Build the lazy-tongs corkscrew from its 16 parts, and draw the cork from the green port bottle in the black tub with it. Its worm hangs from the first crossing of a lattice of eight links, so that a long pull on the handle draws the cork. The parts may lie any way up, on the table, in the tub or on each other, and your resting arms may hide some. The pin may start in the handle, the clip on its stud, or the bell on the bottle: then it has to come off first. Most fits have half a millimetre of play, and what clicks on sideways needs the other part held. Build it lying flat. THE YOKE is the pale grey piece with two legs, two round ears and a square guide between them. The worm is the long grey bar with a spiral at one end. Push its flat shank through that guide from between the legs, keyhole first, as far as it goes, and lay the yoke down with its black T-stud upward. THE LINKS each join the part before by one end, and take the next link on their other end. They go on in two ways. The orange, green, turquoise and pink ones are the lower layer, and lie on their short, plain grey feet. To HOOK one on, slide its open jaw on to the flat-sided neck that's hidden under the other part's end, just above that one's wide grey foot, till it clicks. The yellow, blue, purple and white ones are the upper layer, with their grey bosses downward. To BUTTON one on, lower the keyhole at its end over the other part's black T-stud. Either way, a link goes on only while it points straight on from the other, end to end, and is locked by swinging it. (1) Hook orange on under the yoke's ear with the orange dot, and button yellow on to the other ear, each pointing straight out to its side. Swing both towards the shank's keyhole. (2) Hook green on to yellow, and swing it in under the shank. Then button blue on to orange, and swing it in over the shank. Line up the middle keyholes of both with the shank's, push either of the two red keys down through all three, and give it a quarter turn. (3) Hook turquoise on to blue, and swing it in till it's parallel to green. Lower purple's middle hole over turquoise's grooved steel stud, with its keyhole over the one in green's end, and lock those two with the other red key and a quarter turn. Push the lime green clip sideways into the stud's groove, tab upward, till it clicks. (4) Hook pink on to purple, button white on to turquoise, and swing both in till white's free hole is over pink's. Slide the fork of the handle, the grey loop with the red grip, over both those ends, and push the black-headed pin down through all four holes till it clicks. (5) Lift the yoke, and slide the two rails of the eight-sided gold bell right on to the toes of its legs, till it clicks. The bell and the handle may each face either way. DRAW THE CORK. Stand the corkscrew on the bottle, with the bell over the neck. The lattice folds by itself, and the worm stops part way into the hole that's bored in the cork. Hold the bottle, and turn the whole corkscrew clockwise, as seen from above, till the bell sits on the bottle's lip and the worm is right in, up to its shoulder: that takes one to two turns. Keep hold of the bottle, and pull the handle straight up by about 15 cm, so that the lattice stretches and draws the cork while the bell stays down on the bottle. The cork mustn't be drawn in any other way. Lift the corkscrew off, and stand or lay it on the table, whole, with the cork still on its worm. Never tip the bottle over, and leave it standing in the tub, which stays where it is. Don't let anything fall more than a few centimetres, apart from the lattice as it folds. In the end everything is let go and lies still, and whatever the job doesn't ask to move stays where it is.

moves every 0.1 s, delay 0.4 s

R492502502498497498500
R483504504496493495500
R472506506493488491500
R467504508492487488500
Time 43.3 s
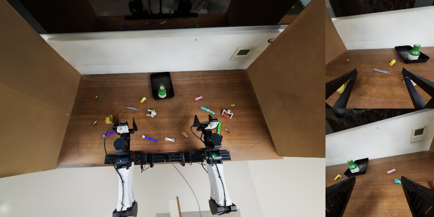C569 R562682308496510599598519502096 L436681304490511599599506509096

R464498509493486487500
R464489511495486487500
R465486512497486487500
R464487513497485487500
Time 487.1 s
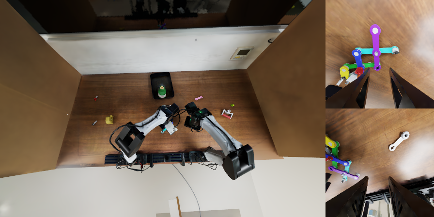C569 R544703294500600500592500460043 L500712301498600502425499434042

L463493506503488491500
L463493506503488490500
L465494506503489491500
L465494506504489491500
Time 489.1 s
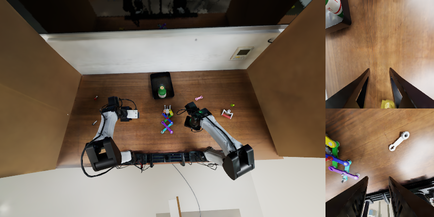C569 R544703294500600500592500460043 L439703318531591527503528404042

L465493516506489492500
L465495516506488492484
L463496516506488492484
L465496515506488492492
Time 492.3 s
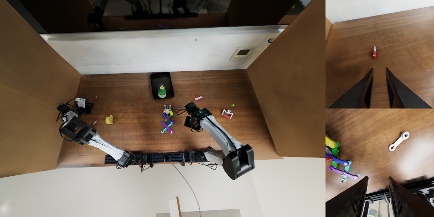C569 R544703294500600500592500460043 L349717348519560578597501476027

L500505510
L500504511
L499502510
L498499507
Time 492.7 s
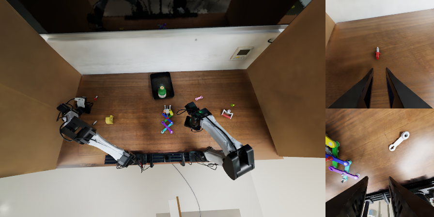C569 R544703294500600500592500460043 L348717349517559579598501478027

L497498505
L496498504
L496498504
L496498504
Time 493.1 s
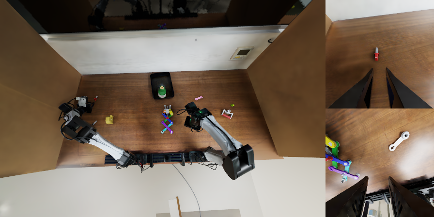C569 R544703294500600500592500460043 L349719351518559579598499478027

L497499503
L499500502
hold
hold
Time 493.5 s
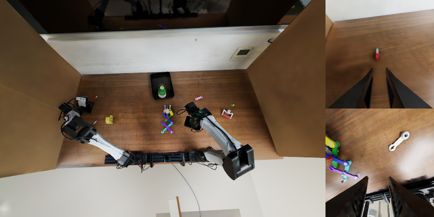C569 R544703294500600500592500460043 L348719351518559579598500478027

hold
hold
hold
hold
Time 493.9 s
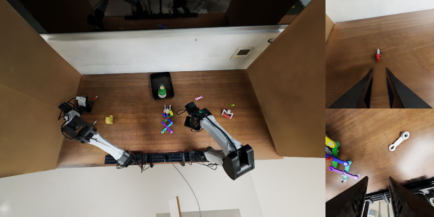C569 R544703294500600500592500460043 L348719352517559579598501479027

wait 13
L500504507500501499500
L500508513
L503512516499501498500
L506513514499501497500
L505511512499501497500
L503508509
L502505505
L503505504
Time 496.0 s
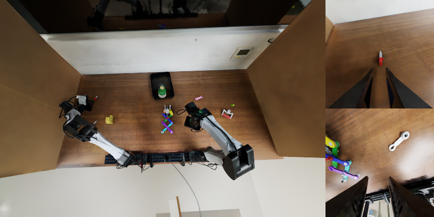C569 R544703294500600500592500460043 L347720356517558580597502477027

L503506505
L503507506
L503507505
L502505504
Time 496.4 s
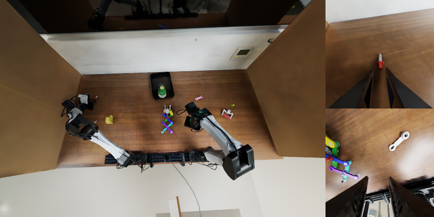C569 R544703294500600500592500460043 L348723359519558579597501477027

L501504504
L501503503
L501502502
L501503501
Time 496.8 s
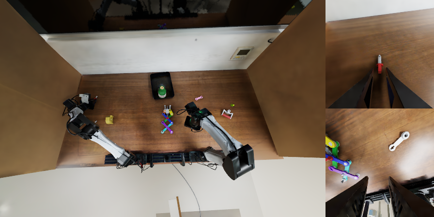C569 R544703294500600500592500460043 L349724361519558579597499477027

L501503500
L501503500
L501502500
L501502500
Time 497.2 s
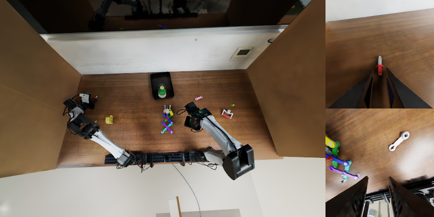C569 R544703294500600500592500460043 L349725362519558579597500477027

L501502500
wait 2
L500500500499500500473
L500500500500500500473
L500500500500500500492
L501500499500500500494
L501500499500500500494
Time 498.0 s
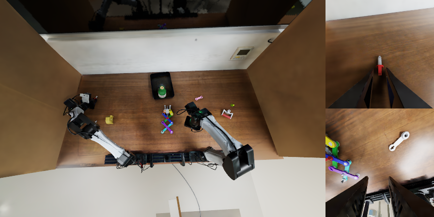C569 R544703294500600500592500460043 L349725362519558579597499477017

L501500499500500500494
L501493499
L501486499
L501478499
L500471499
L499464500
L497457502502500503494
L495458503503500504494
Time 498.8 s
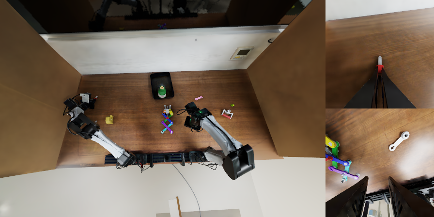C569 R544703294500600500592500460043 L349725362519559579597499477007

L493458505504500506494
L493460505505500506494
L494463505505500506494
L494464505504500505494
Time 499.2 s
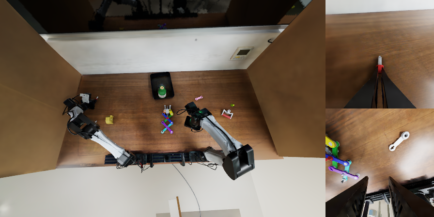C569 R544703294500600500592500460043 L351724360522561576597493477007

L495464504504500505494
L495467504504500505494
L496477503503500504494
L498492501
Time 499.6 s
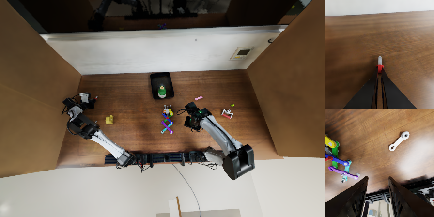C569 R544703294500600500592500460043 L350723360522561576597494477007

L500504500
L501508499
L501508499
L501508499
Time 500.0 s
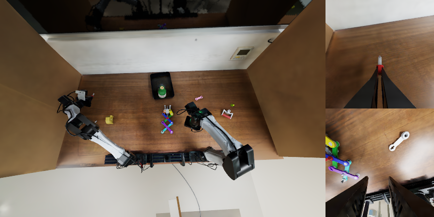C569 R544703294500600500592500460043 L349713362519559579597500477007

L501507499
L501507499
L501507499
L501507499
L501507499
L501507499
L501507499
L501506499
L501506499
L501506499
L501505499
L501504499
L501502500
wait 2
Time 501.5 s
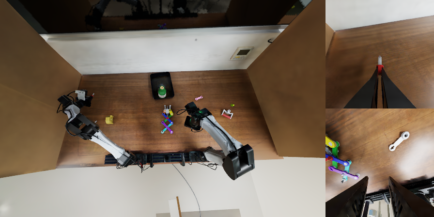C569 R544703294500600500592500460043 L348713362519559579597500477007

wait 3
R512500501 L514501495496500500494
R524500502 L527500491493499500494
R533500501 L537494488490499502494
R535501497500496500500 L536473491492499507494
R536502496499495499500 L532459492494498509494
R524502495499494499500 L517461495497497509494
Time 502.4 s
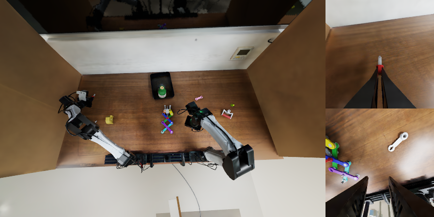C569 R546703295500600501591501458043 L351718360520562576597496477007

R520502495498493500500 L518470492496496507494
R521502495498494500500 L524479489493496505494
R524502495498495500500 L531481485491496505494
R516502495498495500500 L523477492494497505494
